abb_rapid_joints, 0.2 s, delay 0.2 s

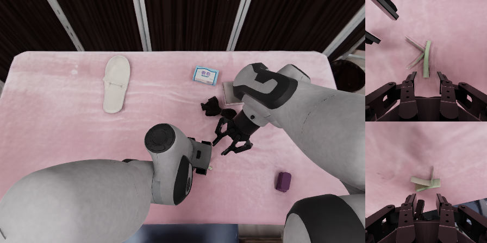R joints 12 22 -12 -124 37 111 -28, 440 -143 94, -41 51 -76, -69 -71 -10, 33. L joints -23 15 -16 -145 -35 170 52, 391 -49 58, 6 -26 -96, -98 17 -11, 33. Camera 217 -14 849, 38 0 -93, 4 -100 1
T_ROB_R: MoveAbsJ [11.6,21.6,-12.0,-124.2,37.3,110.9,-28.4], vmax, fine, tool0;
T_ROB_R: g_MoveTo 33.1;
T_ROB_L: MoveAbsJ [-22.8,14.8,-15.5,-145.5,-35.3,170.2,52.4], vmax, fine, tool0;
T_ROB_L: g_MoveTo 33.3;

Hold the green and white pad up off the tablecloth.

T_ROB_R: MoveAbsJ [12.2,21.3,-11.4,-127.5,38.5,115.1,-29.2], vmax, fine, tool0;
T_ROB_L: MoveAbsJ [-22.4,20.0,-16.6,-143.0,-36.4,173.1,53.8], vmax, fine, tool0;
